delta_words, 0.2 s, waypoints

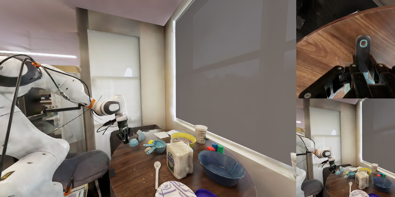R -171 360 669, 14 99 -6, 49 -2 87, 21. Camera 400, 0 6 100, 100 2 0

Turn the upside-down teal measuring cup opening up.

R left 3 down 4 away 18 cw 4 tipleft 1 close 21
